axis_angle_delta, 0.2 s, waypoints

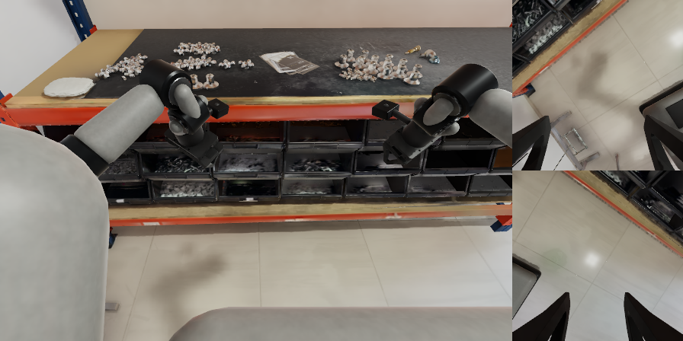R 536 -290 16, 35 0 -94, 54 -81 20, 45. L 534 195 20, 35 -2 -94, -55 -81 -19, 78. Base. Camera 68 58 438, 70 0 -71, 0 -100 0

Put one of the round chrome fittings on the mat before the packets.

right position: -0.2 -0.3 6.4; rotation: -0.32 0.02 0.95 13.3; gripper: 4.6
left position: -0.8 -1.1 5.6; rotation: 0.35 0.05 -0.94 14.1
base: 0.0 0.0 -0.1
